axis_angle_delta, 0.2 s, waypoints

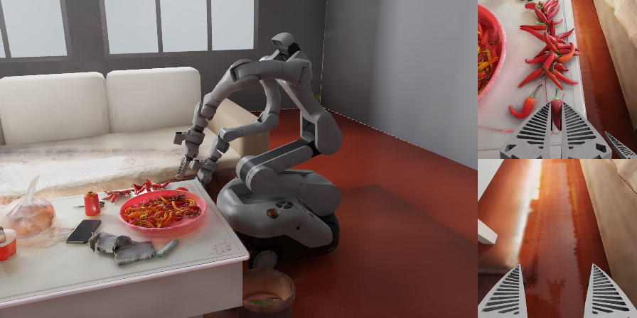R 436 -228 -184, 51 0 -86, 2 -100 2, 119. L 552 35 60, 37 -3 -93, -7 -100 0, 16. Base. Camera 940 1911 836, -32 -88 -34, -94 35 0

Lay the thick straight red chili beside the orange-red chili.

left position: 0.0 0.0 -0.2; rotation: 0.23 0.19 -0.96 0.1; gripper: 1.4
base: 0.0 0.0 0.0
